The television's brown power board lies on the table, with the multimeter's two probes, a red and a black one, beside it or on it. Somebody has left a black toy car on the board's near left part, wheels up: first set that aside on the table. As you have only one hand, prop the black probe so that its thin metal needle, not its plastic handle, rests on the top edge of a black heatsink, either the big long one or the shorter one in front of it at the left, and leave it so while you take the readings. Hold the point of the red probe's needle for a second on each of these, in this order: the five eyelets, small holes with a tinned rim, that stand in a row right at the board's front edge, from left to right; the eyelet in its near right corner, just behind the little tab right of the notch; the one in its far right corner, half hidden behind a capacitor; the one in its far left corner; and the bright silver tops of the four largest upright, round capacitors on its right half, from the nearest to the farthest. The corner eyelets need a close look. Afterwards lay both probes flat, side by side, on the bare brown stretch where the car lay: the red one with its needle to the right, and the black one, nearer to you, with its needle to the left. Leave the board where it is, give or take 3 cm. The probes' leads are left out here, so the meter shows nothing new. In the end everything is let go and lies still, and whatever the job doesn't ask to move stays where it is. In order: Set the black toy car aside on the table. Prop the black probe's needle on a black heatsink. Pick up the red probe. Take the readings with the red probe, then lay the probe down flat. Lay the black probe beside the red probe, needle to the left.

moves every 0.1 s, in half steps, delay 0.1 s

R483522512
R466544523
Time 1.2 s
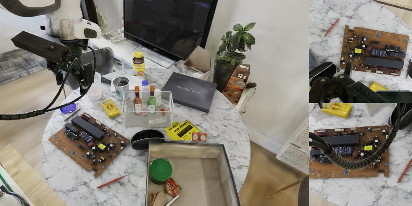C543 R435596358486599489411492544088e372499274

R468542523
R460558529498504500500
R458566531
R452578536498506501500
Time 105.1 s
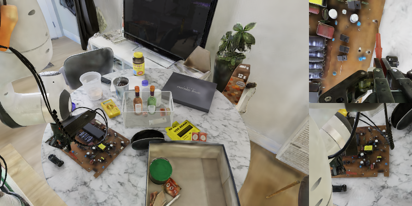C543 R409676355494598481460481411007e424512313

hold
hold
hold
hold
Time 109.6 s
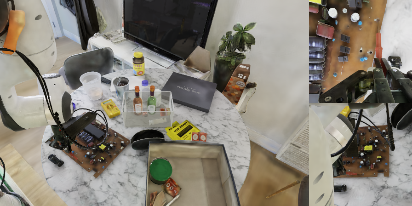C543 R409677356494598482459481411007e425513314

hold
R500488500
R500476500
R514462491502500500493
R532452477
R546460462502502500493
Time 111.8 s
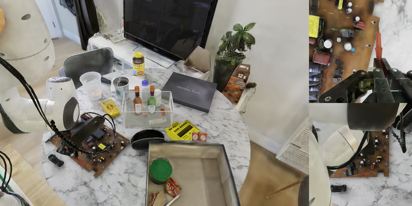C543 R419676348493598482460480410007e425511307

R496500509505504503493
R497500505
hold
hold
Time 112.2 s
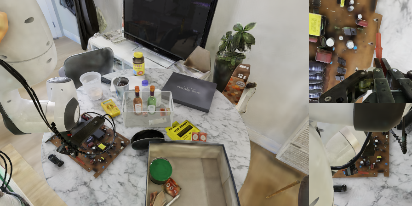C543 R419676349491598484459482411007e426511307

hold
hold
hold
hold
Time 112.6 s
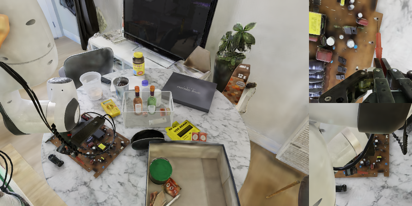C543 R418676349491598485459482411007e426512306

hold
R500502498
R500506498
R500510498
R500514498
R500512498
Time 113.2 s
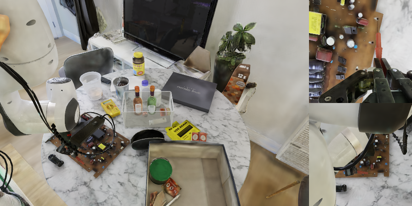C543 R418676349491598485459482410007e427512306

R500510502
R501506504
R501506504
R501504502
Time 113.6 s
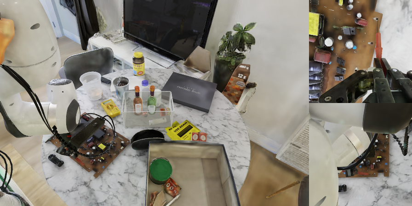C543 R418677349491598485459482411007e428513306

R501504502
R501504502
R501504502
hold
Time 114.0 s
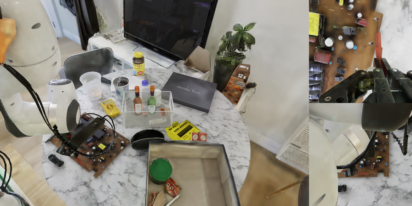C543 R418677349491598484459482411007e428513307

hold
hold
hold
hold
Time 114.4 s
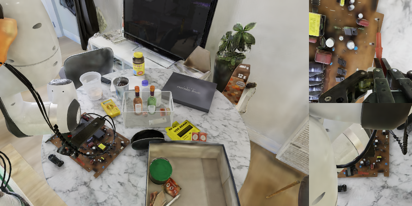C543 R418677349491598484459482411007e428513307

hold
hold
hold
hold
hold
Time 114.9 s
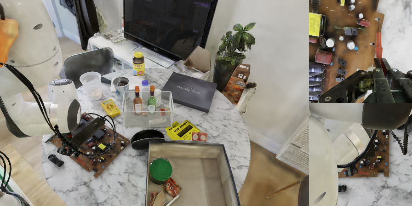C543 R418678349491598484459482411007e428513307

hold
hold
hold
hold
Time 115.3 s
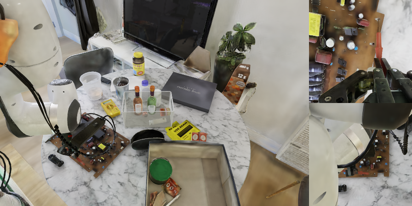C543 R418678349491598484459482411007e428513307

hold
hold
hold
hold
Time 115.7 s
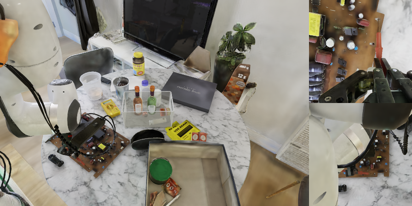C543 R418678349491598484459482411007e428513307

R500486500
R500474500
R505454497
R509438488
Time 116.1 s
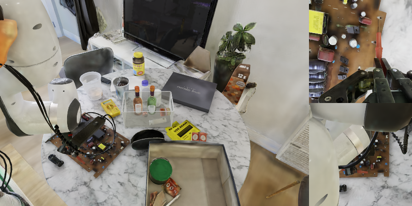C543 R418676351490598486459483410007e428512306

R534446469499496498493
R553460451499494496493
R552480445497494495493
R542498453
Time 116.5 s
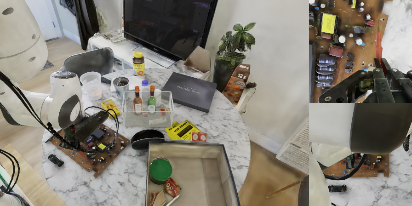C543 R423670352488599489460486409007e422508300

R529508464498496500493
R523514475
R514510485
R508512492
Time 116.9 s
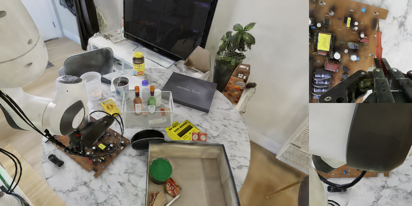C543 R428670346489599489461485409007e422508298

R509514498500496500493
R508514500e525514500
R506516501
R503516503
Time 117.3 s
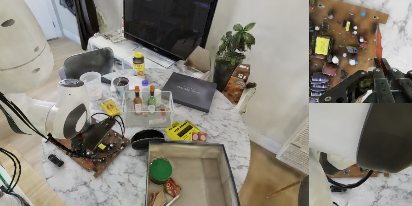C543 R429672345488599490464486408007e425509297

R501514502
R499512504
R499510504
R501508504
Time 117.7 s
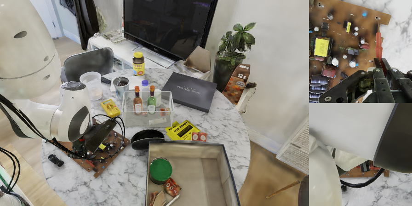C543 R429674345488599490464486408007e428511297

R501506502
R501504502
hold
hold
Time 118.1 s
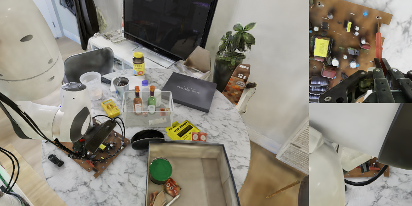C543 R429675346487599490464486408007e430512297

hold
hold
hold
R503498497
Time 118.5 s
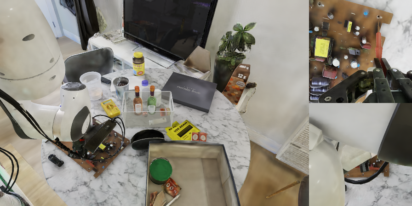C543 R429675346488599490463486408007e430512298

R505498495
R505498495
R503502495
R503504495
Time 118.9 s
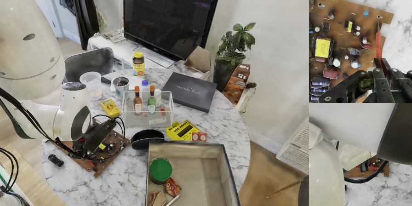C543 R429676346488599490462486408007e430512298

R503508495
R500510498
R500508500
R497506503
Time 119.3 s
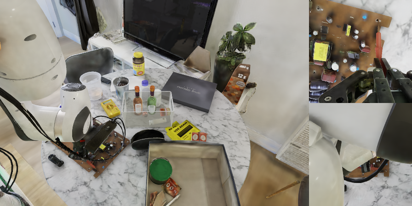C543 R430676345489599489463485408007e430512299

R495506505
R495504505
R495504505
R495504505
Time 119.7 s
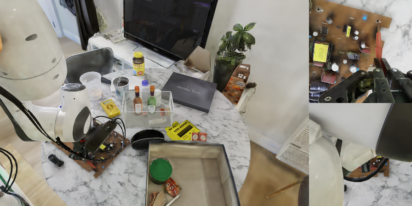C543 R430676345490599488463485408007e430513299

R495504503
R497502503
R498502501
hold
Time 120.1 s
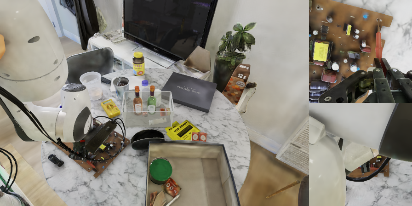C543 R430677345489599489463485408007e431513299

hold
hold
hold
hold
hold
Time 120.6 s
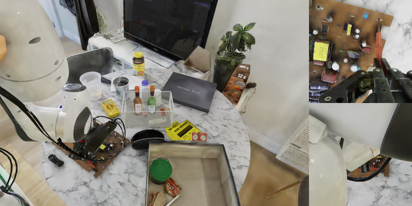C543 R430677346489599489463485408007e431513299

hold
hold
hold
hold
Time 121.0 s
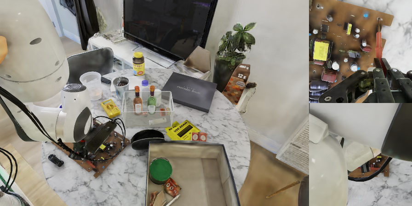C543 R430677346489599489463485408007e431513299

hold
hold
R500488498
R500476498
R505450505502502500493
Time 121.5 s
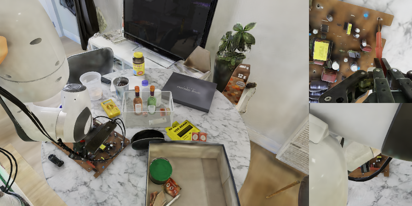C543 R429677346488599489463486408007e431513298

R511426507502502499493
R534412521508504494493
R555410530509506488493
R564436534510508486493
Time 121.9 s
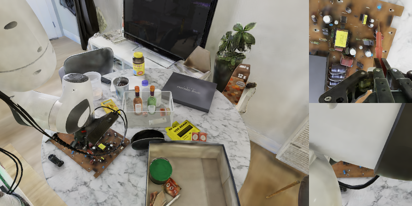C543 R431667355486599497459492409007e425509294

R565460538512508486493
R561478548513508489493
R562490560516510492493
R563500571518512492493
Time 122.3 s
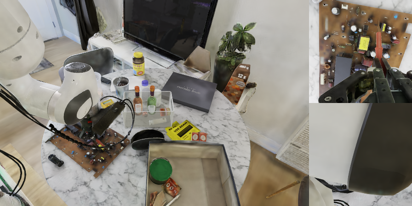C543 R440661362493600505455501411007e420506294

R560506576520512495493
R557518580520512495493
R552526574519512496493
R546530565517510498493
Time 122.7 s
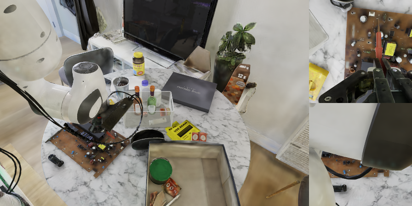C543 R449662372497599515450512414007e426510298

R537536552515508499493
R531536542511508498493
R525534533509506498493
R521524526507504498493
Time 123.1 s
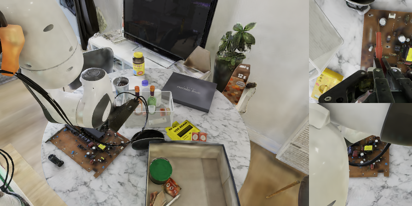C543 R454667379498598522447517417007e433515303

R516520520505504497493
R515516514
R512514511
R510510509
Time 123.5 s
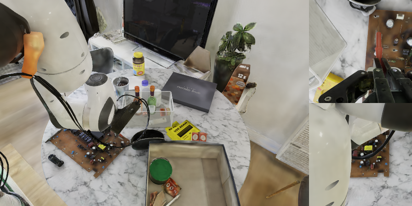C543 R455672381499597523447519418007e435519308

R511508507
R509506506
R509506504
R509504504
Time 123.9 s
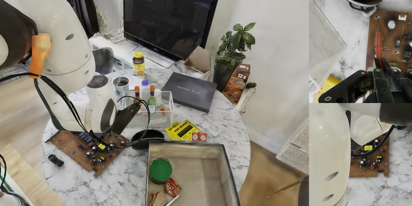C543 R455674382499597523447519418007e436520310

R507504506
R507502506
R507500506
R507496504
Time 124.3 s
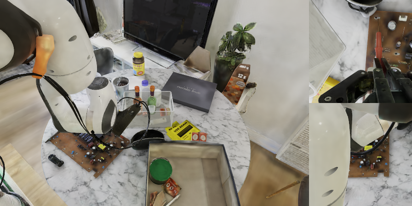C543 R455675382499597523447519418007e437521312

R509494504
R509494504
R507494504
R506494501
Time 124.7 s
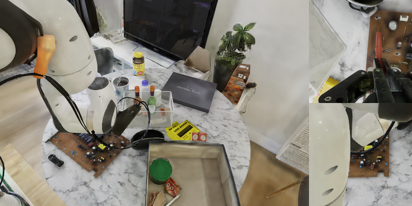C543 R455675382500597523446520418007e437521312

R504496501
R502496500
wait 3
R500502500
R500504500
R500508500
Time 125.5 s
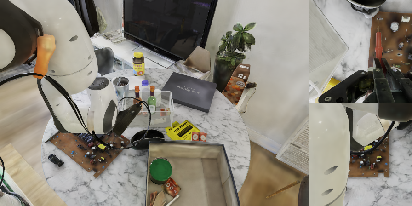C543 R456675382500597524446520418007e437522312

R500512500
R500510500
R500508500
R500506500
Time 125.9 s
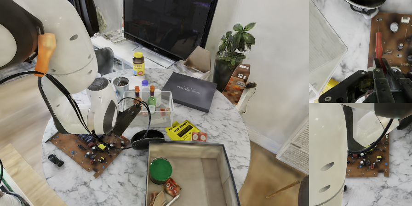C543 R456676382501597524446520418007e436522313

R500506500
R500506500
R500506502
R498506501
R498504501
R498504501
hold
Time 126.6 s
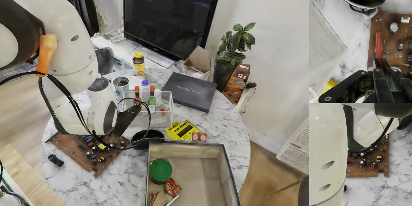C543 R456676382500597524446520418007e437522314

hold
hold
hold
hold
hold
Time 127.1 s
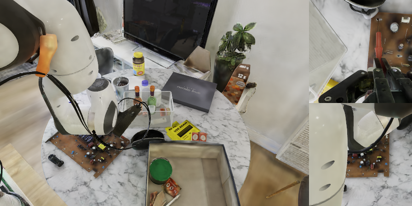C543 R456676382500597524446520418007e437522314

hold
hold
hold
hold
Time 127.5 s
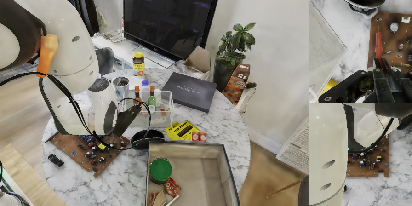C543 R456676382500597524446520418007e437522314

hold
hold
hold
R500488500
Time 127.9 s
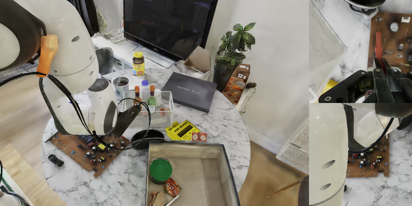C543 R456676382500597524446520418007e437522314

R500476500
R484456508502496500493
R469440511500492500493
R448440512499488498493
R432444510495484497493
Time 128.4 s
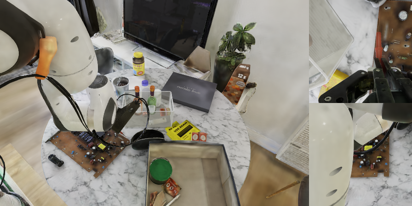C543 R453672387498596528447523418007e437521311

R422450508493482494493
R419458511494480492493
R420464509492480492493
R421468514494482490493
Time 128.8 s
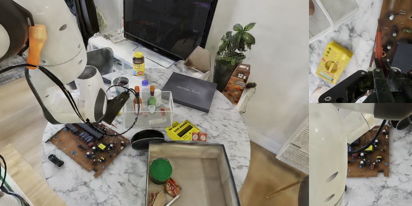C543 R441667393495595530455524414007e433518312

R420472518494482490493
R421474520496484491493
R423476520498484491493
R427480521498484489493
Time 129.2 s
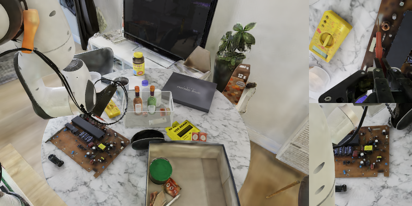C543 R427665400493596529464525410007e427516318

R428482524500484490493
R429482528500482490493
R432484535502482490493
R433486539505482489493e434488544
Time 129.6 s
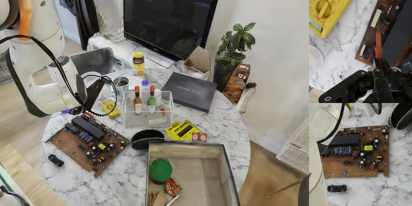C543 R413665404492596528474525407007e421516325

R434492542505484489493e431492547
R434498544504484491493
R435500546504484491493
R445504542506486493493e437506547
